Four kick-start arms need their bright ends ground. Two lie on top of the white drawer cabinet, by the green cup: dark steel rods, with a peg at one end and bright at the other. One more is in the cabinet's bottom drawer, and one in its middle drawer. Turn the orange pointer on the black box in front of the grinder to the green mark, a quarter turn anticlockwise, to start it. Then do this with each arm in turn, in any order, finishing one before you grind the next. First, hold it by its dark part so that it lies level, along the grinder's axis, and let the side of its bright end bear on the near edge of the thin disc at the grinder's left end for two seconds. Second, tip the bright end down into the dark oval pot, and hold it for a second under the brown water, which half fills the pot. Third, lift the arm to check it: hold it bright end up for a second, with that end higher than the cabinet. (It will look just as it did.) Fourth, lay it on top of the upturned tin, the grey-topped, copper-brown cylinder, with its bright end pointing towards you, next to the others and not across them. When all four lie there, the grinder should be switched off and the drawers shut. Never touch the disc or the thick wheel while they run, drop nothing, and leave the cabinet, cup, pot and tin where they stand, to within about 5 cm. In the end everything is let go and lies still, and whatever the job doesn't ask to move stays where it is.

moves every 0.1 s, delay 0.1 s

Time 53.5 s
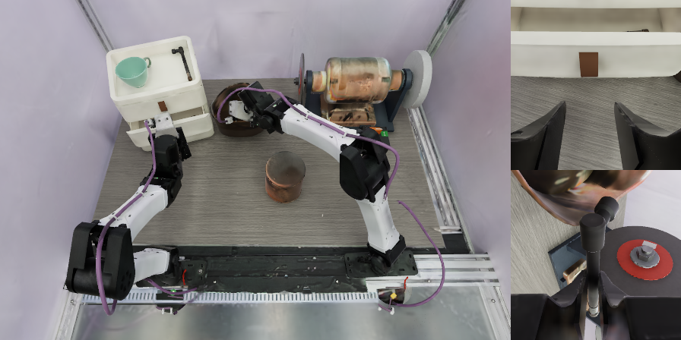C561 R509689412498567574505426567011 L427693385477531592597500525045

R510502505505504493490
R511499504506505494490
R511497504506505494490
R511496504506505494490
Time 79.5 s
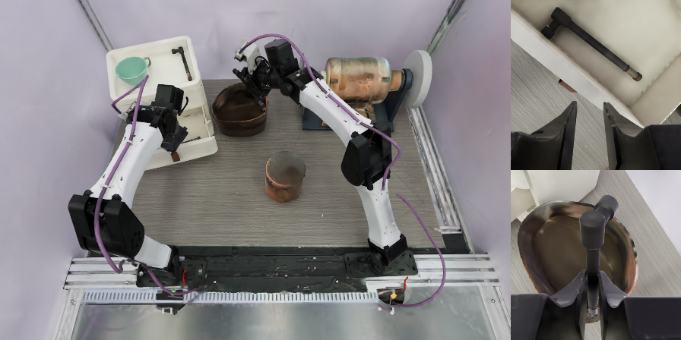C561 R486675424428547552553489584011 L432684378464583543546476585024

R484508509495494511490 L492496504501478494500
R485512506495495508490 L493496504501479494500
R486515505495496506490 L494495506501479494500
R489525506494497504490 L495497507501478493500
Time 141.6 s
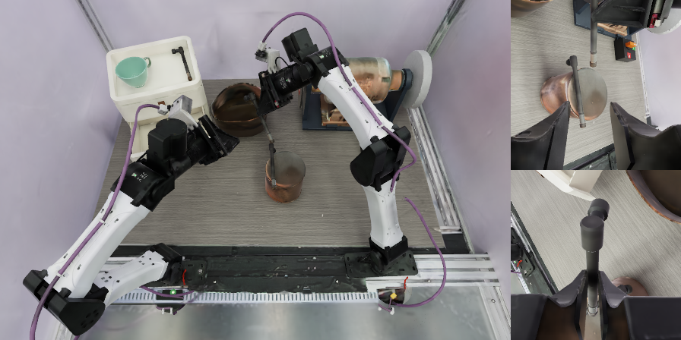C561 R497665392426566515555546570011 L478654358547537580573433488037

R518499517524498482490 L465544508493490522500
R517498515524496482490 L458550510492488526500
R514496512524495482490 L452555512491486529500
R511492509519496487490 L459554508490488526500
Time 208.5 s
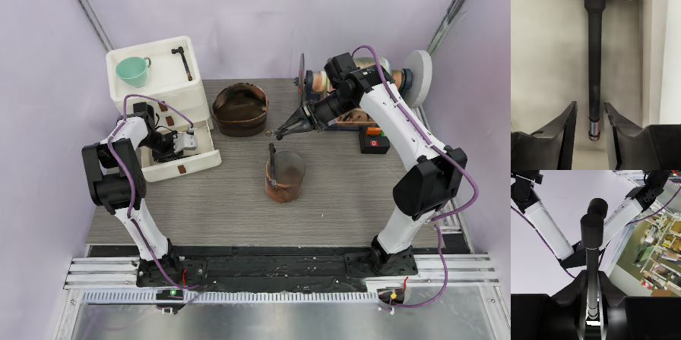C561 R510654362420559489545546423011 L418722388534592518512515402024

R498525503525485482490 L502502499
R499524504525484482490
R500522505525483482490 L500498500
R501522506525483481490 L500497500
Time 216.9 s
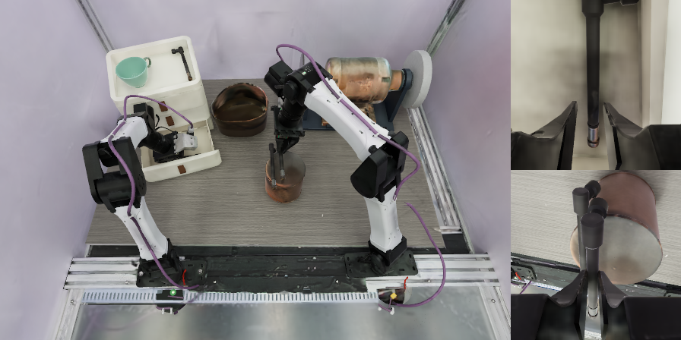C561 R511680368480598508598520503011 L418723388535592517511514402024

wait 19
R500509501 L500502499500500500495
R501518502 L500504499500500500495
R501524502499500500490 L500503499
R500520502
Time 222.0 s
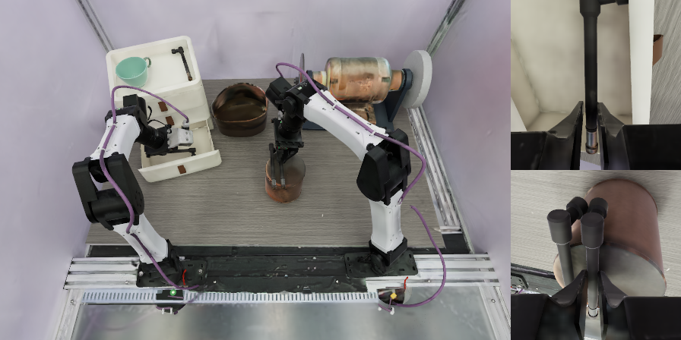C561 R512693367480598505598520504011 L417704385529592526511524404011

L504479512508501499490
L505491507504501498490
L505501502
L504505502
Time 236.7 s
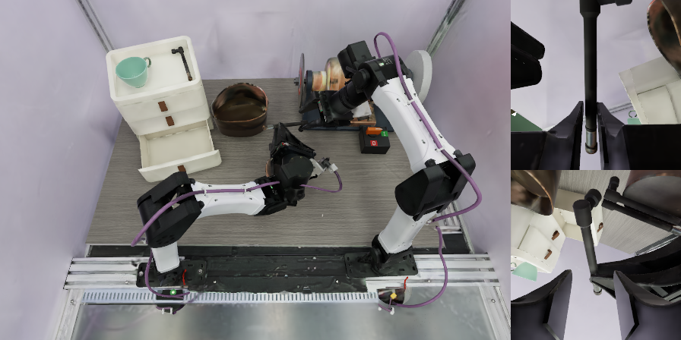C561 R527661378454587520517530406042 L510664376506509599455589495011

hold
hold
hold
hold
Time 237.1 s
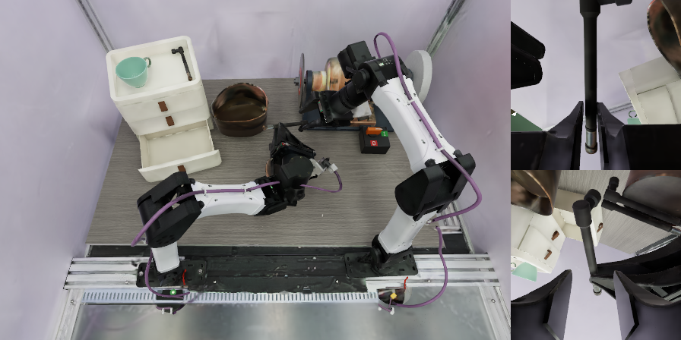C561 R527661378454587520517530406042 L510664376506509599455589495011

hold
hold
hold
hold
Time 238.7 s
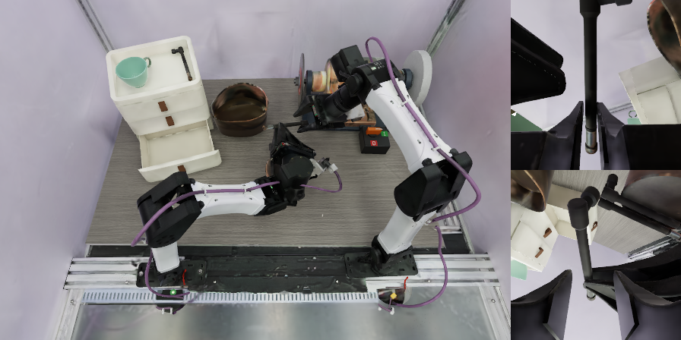C561 R523664377452586519523533409042 L510664376506509599455589495011

R488503509504496504500
R489504508503497503500
R490507508502498503500
R490507508502499502500
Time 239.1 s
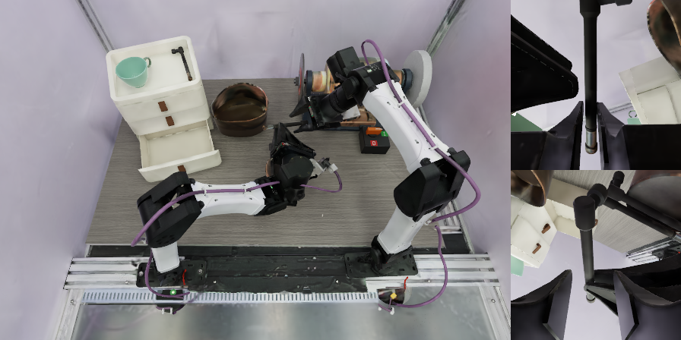C561 R521664378451585520525536410042 L510664376506509599455589495011

R491506508
R491506508
R492507509
R493508509
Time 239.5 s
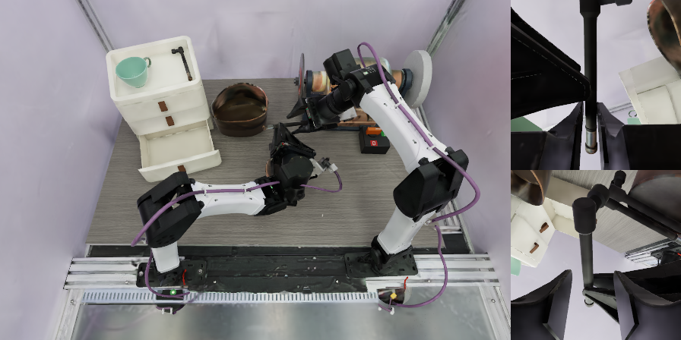C561 R520666378450584520526536411042 L510664376506509599455589495011

R494506508
R495503508
R496502508
R497502508
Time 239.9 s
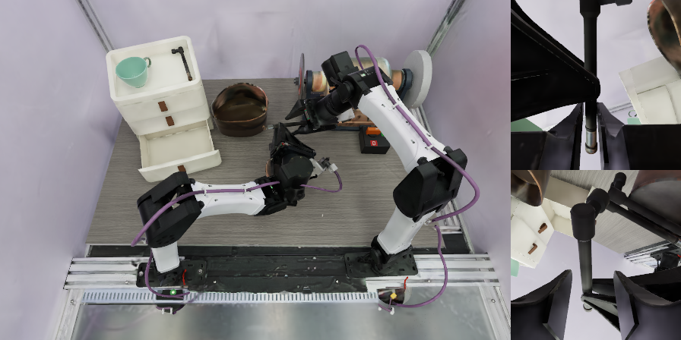C561 R519667378450584520527537411042 L510664376506509599455589495011

R497502508
R497502507
R498503505
R498504504
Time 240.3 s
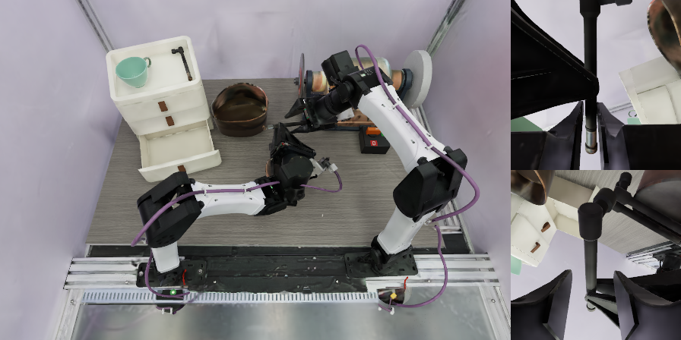C561 R518666379449583522526539411042 L510664376506509599455589495011

R499504503
R499504501
R500503500
hold
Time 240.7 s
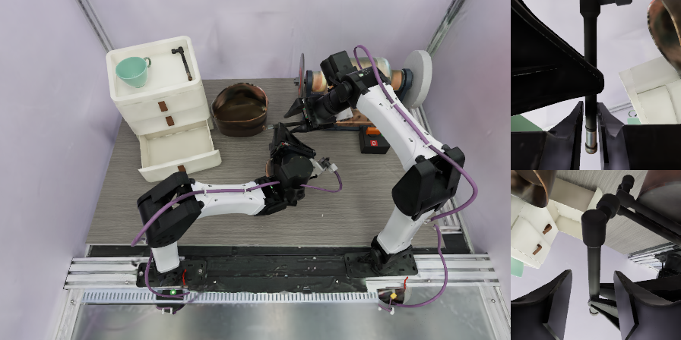C561 R518668380449584521525538411042 L510664376506509599455589495011

hold
hold
hold
R500499499499499500460
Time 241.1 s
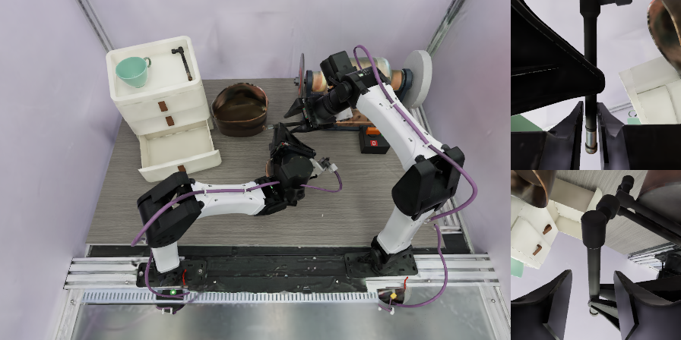C561 R518668380449584521525538411042 L510664376506509599455589495011

R500499499499499500460
R500499499499499500471
R500498500500500500490
R500498500500500500490
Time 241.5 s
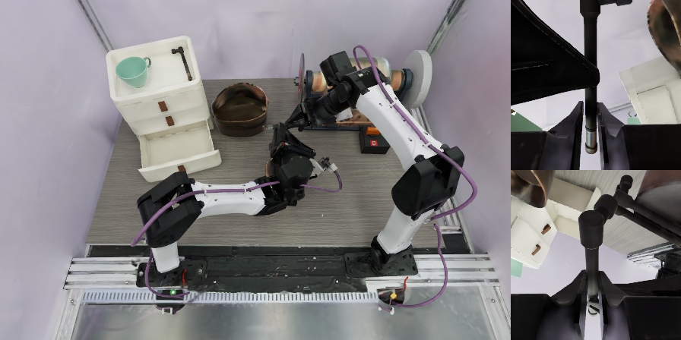C561 R518668380449584520525537411011 L510664376506509599455589495011

R500498500500500500490
hold
hold
hold
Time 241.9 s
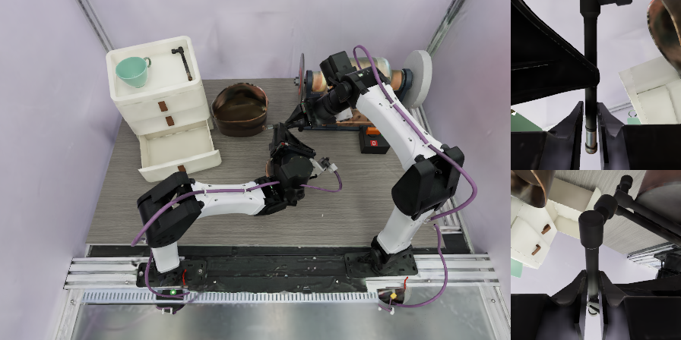C561 R518668380449584520525537411011 L510664376506509599455589495011

hold
hold
hold
hold
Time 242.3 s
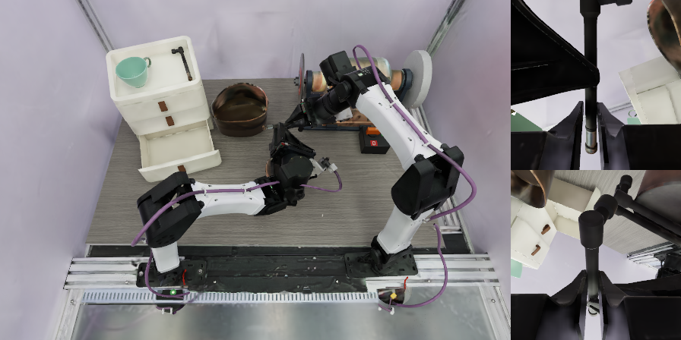C561 R518668380449584520526537411011 L510664376506509599455589495011

hold
hold
hold
hold
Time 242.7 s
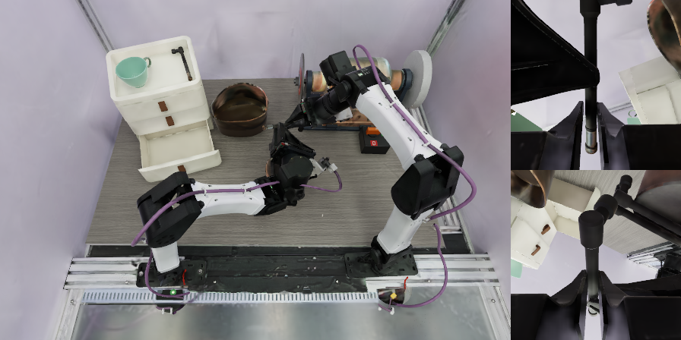C561 R518668380449584520526537411011 L510664376506509599455589495011

hold
hold
hold
hold
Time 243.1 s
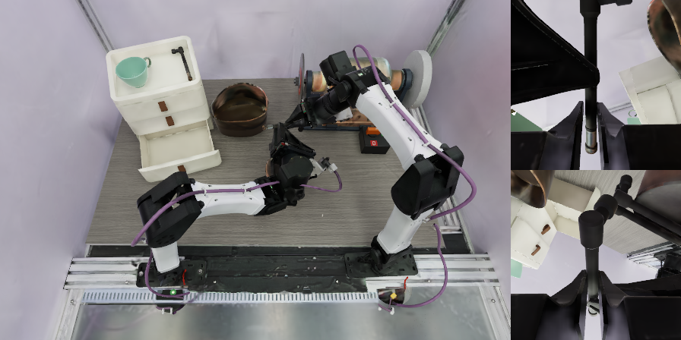C561 R518668380449584520526537411011 L510664376506509599455589495011

hold
hold
hold
hold
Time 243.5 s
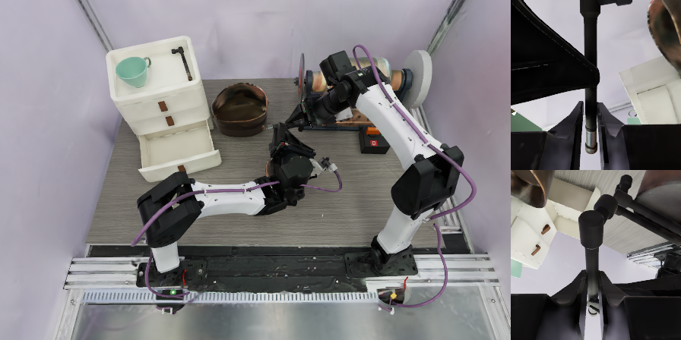C561 R518668380449584520526537411011 L510664376506509599455589495011

hold
hold
hold
hold
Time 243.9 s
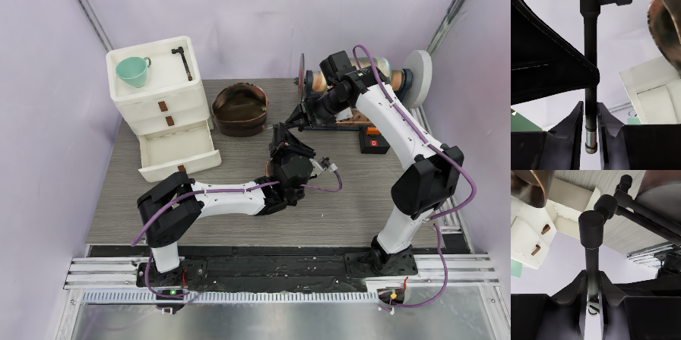C561 R518668380449584520526537411011 L510664376506509599455589495011

hold
hold
hold
hold
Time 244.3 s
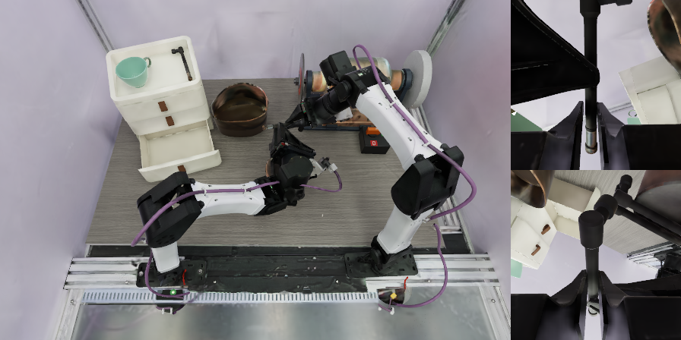C561 R518668380449584520526537411011 L510664376506509599455589495011

hold
hold
hold
hold
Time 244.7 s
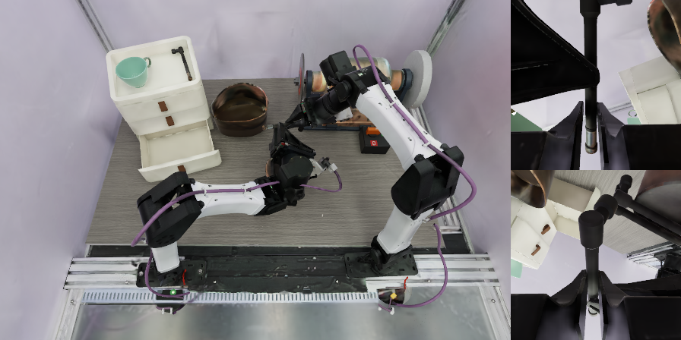C561 R518668380449584520526537411011 L510664376506509599455589495011

hold
hold
hold
hold
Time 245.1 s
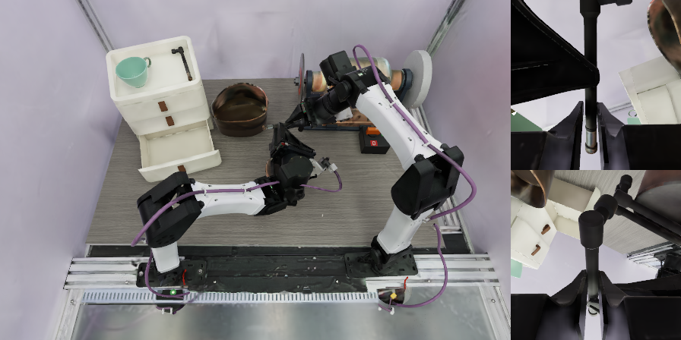C561 R518668380449584520526537411011 L510664376506509599455589495011

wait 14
L500500500500500500522
L500500500499500500522
L500500500499500500520
R499498502
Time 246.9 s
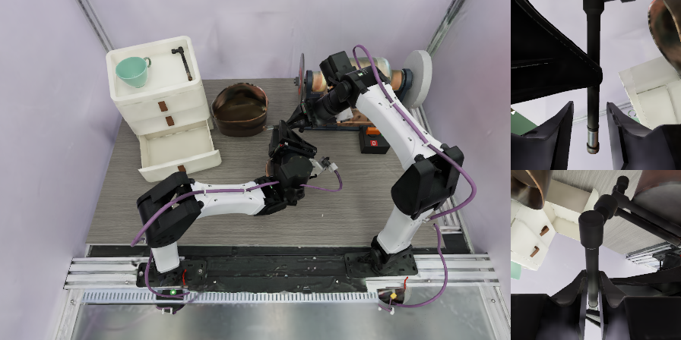C561 R519668379450585519526535410011 L510663376506508600458590495032

R498498503 L501504500
R498498503 L501506500499500504500
R498498503 L501506500499500504500
R498498503 L501505500499500503500
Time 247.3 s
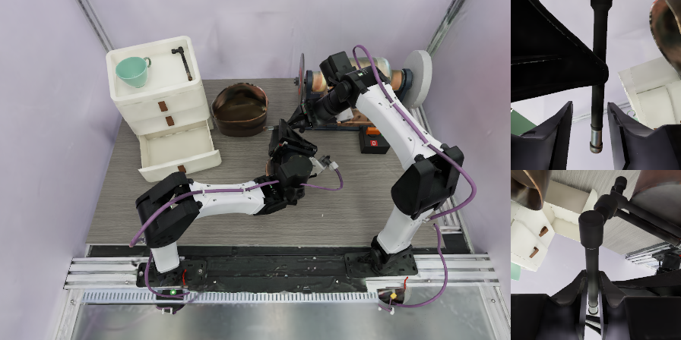C561 R519668379450585519526535410011 L510663376506508600458591495032

R498498503 L501505500499500503500
R496499510502499501490 L501505486
R495500516503498499490 L501504472499498502500
R493497522506495497490 L500503461499498499500
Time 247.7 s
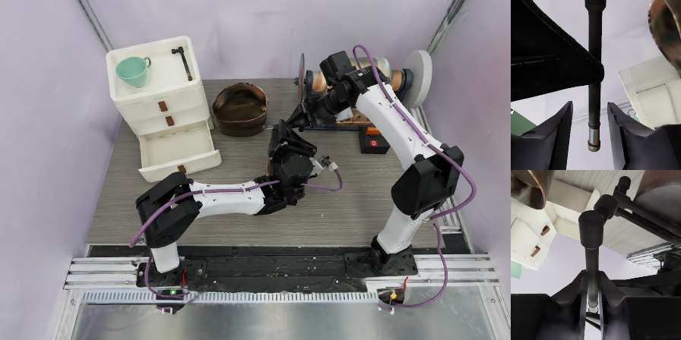C561 R518667380450584521525537411011 L510663375504509600456590494032

R493498524509492494490 L499503456499499497500
R497502516507493494490 L494503469499499497500
R499501511509491491490 L486507484498497496506
R499498509512489489490 L483511495498496495506
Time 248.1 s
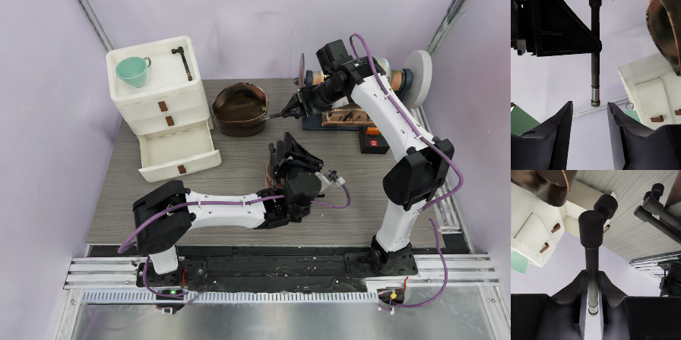C561 R516665387450583526531545416011 L512661363507508599460592495033

R498494513515487488490 L482513497497497494500
R498495513515487488490 L484513498497498494500
R500499511513488488490 L485511499497498495500
R502505507508492490490 L488510500498498496500
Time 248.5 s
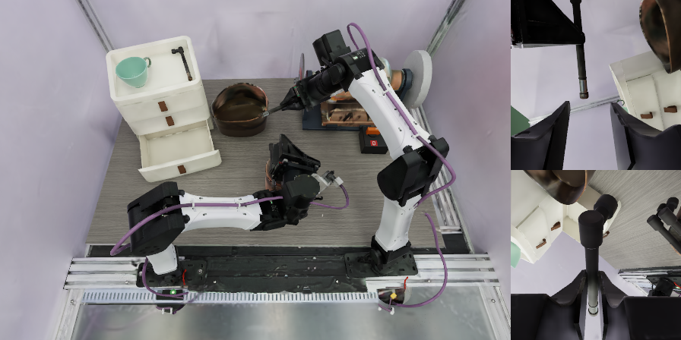C561 R514660392453581534543555428011 L509662362505510599467594492037

R502506506506493491490 L488511502498498497500
R501506505506494492490 L487513504498498497500
R500503507507493492490 L486512505498498497500
R499502508508493492490 L486511506498498496500
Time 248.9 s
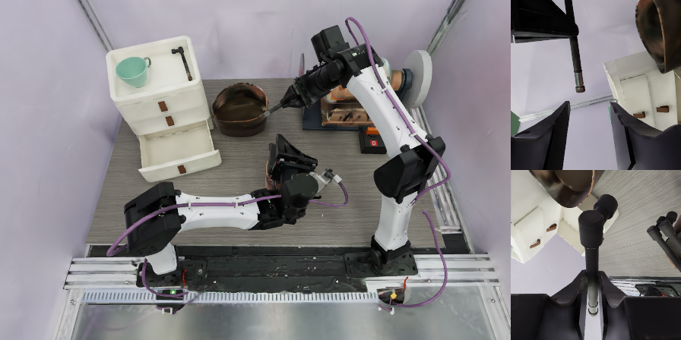C561 R515659393455581537550557435011 L507663363504511599471595491037

R498500509508493492490 L487511506498499496500
R499503508506495493490 L490511504498500497500
R500506505503497494490 L493511502
R502508503501498495490 L496510501
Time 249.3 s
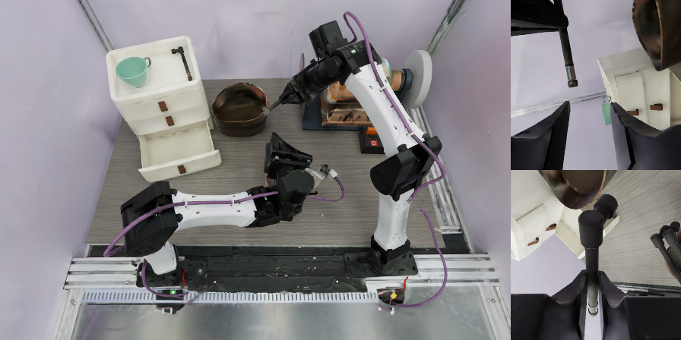C561 R514657395455580540555560441011 L504663365502511599475596490037

R502508502500499496490 L497510500
R501507503501499496490 L498510500
R500507503501499497490 L497510500
R500506503500499497490 L498509501
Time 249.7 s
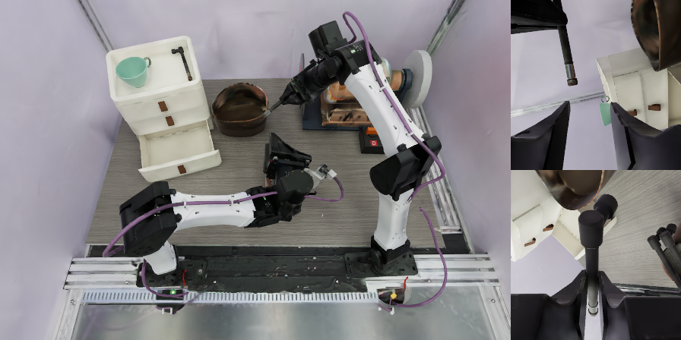C561 R514658395457581540556559442011 L504664364503512599475596489037

R500504502 L499505501
R500502501
hold
R500499498
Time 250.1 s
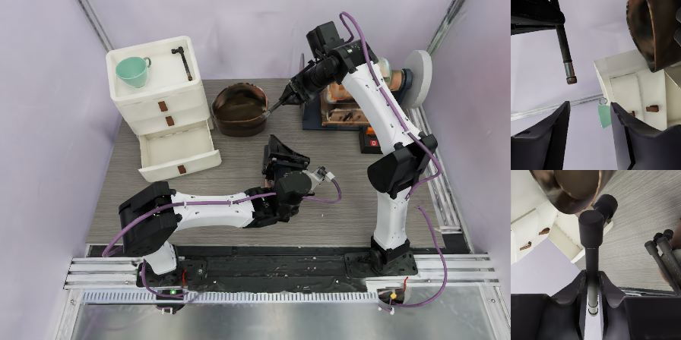C561 R514659396458582540558558442011 L504666365504513599475596489037

R500499498
R500499498
hold
hold
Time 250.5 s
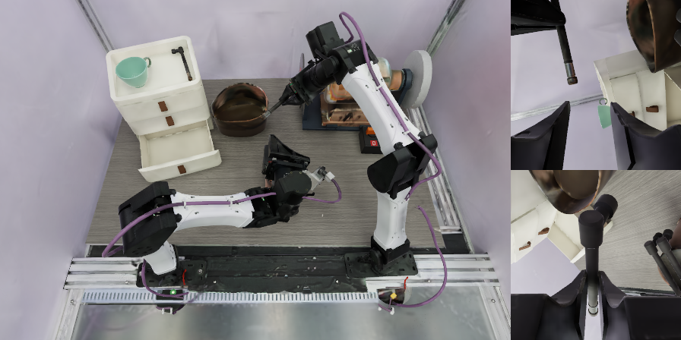C561 R514659395458582539558558442011 L504665365504513599475596489037

hold
hold
hold
hold
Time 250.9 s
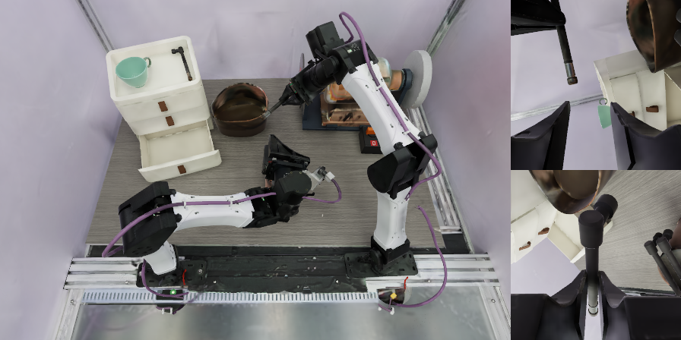C561 R514659395458582539558558442011 L504665365504513599475596489037

hold
hold
hold
hold
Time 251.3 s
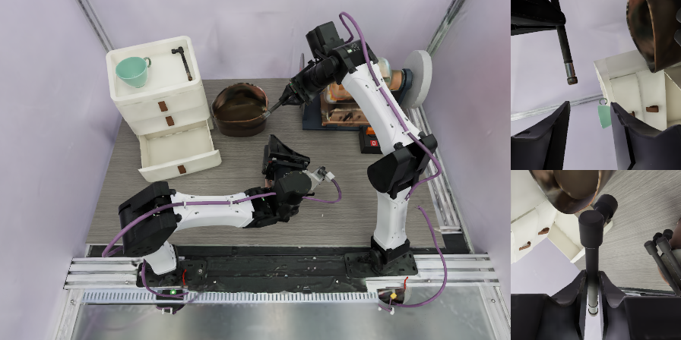C561 R514659395458582539558558442011 L504665365504513599475596489037

hold
R500498503506496496490 L494502504499499496500
R499496507511491492490 L488504508498498491500
R498499508515487488490 L476508515496496484500
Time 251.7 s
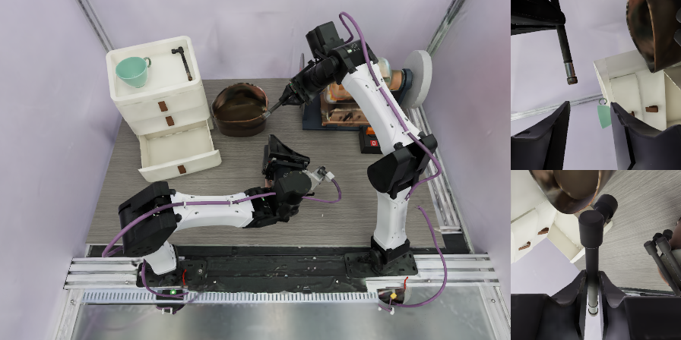C561 R514660395459582540560557445011 L502666365503513599477597488037

R498501510517484486490 L468511520494495479500
R498506512517483483490 L465515521493494476500
R499510515517482482490 L465517519493494474500
R500511517517482481490 L467521515493495474500
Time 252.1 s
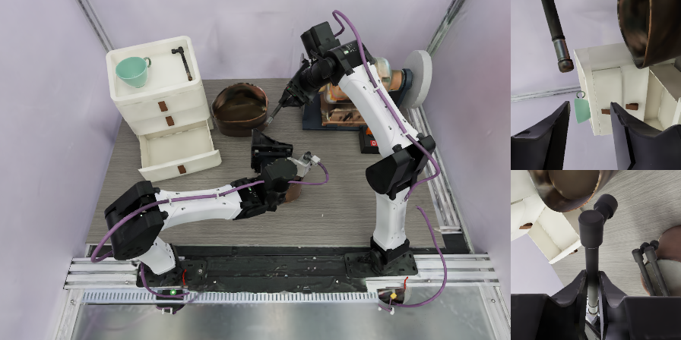C561 R514659395462581544575555463011 L490667372497517599500599483037

R500514518516482480490 L468523513493495474500
R500515519516482480490 L469523511493494473500
R500514519516482480490 L470522509493493473500
R500512519516482480490 L471523507493493473500
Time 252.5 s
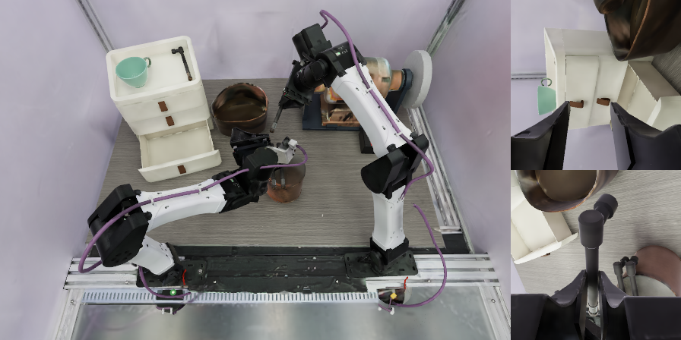C561 R514663395467582546588544484011 L478672376494522597526594480037

R500511521517482480490 L471524504493492473500
R500511522517482479490 L472525502493492473500
R500510523517482479490 L473525501493491473500
R500510524516483478490 L474525499493491473500
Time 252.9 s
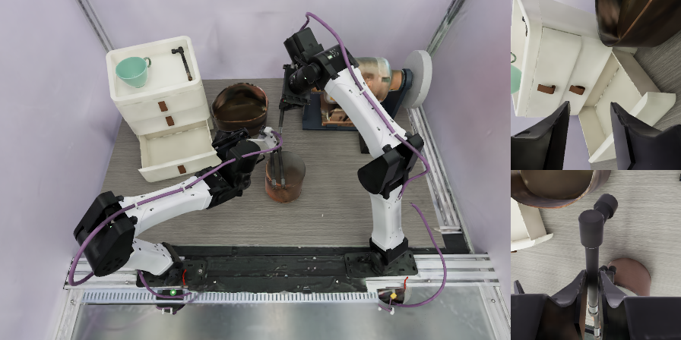C561 R514665396472582550595529506011 L468677377490529595551584480037

R501510524516483478490 L475525497493490474500
R501508525516483478490 L476525495493490474500
R502506524516483477490 L477525494493489474500
R503505524516483477490 L477525493494489474500
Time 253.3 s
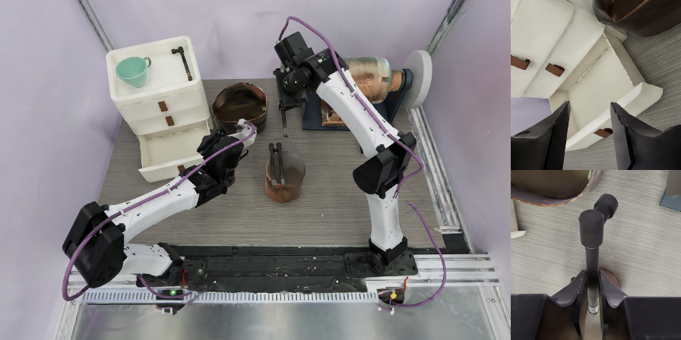C561 R513668398477581553596511526011 L458682377487536593572567484037

R502505524515484476490 L478525491494488474500
R502503525515484476490 L480525490494488475500
R502502525515484476490 L482523489494488475500
R503501524515484476490 L483523488495487475500
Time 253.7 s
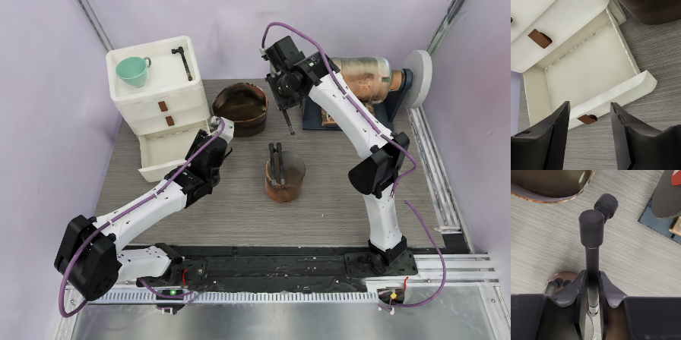C561 R513669400482580557590490543011 L450687374484542589588547494037

R503499523515485476490 L483524487495487475500
R503498524515485475490 L485523486495486475500
R502500524515485474490 L486523486495486475500
R502501524514485473490 L488521487495486476500
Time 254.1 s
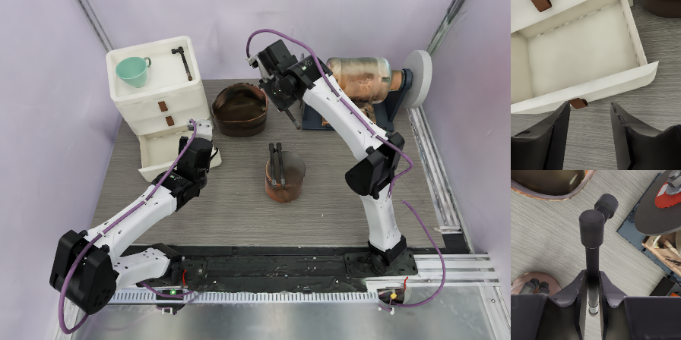C561 R512669401486578561577470556011 L444692370481548586597525507037

R502499524514486473490 L488521488496487477500
R502497523514486473490 L489523491497489480500
R502496523514487473490 L489527493498491483500
R500494524515487473490 L489536497499495488500
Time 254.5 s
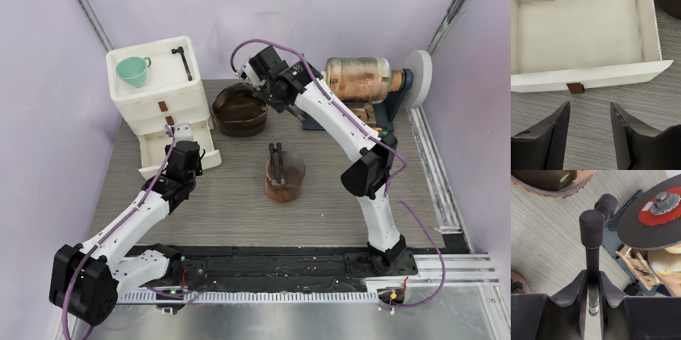C561 R511669403490576564558452566011 L438697367479553582598506521037

R499493525515488474490 L490540503501497491500
R499500526515489475490 L491541505501499494500
R500507526514491477490 L492538507501500496500
R502512525512493479490 L494533508501501498500
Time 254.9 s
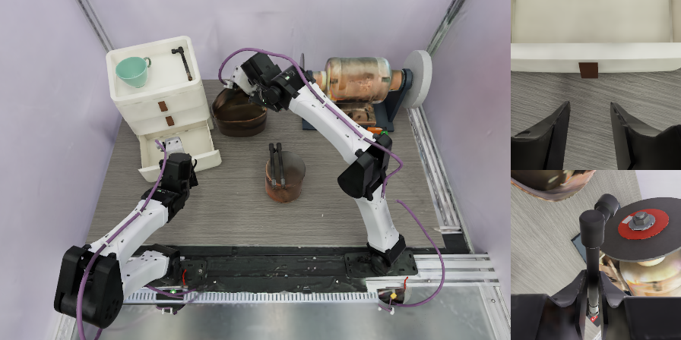C561 R509669406492571570538437568011 L432712364478558578596501526037

R504520525512494479490 L498520509502502499500
R505518525513495480490 L502506510503503499500
R505517524513496482490 L504497511504503499500
R506510520513497485490 L503496509503503500500
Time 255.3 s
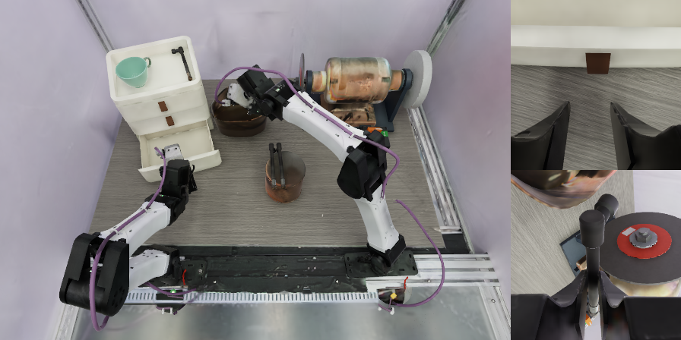C561 R509681409498572570519432571011 L431717364478558578596500527037

R505502519513499489490 L503498507
R506500517512500490490 L502500506
R507496515511501491490 L502501504
R507494514511502492490 L501501503
